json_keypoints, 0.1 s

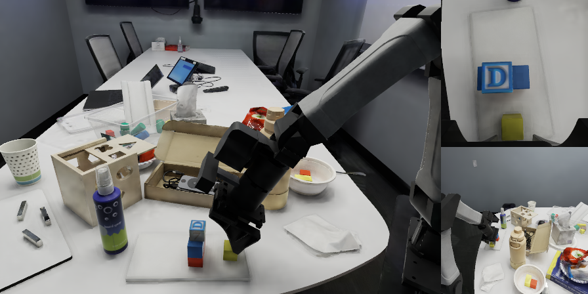R 312 186 48, 40 23 -88, 51 -86 1, 46. Camera 111 554 458, 51 -74 -44, -82 -58 3
{"arm": {"points": [263.4, 158.5, 154.2, 295.1, 214.9, 47.9, 328.7, 158.0, 48.3]}}

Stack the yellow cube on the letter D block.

{"arm": {"points": [270.8, 163.6, 134.9, 302.2, 222.1, 29.7, 337.2, 166.3, 29.7]}}
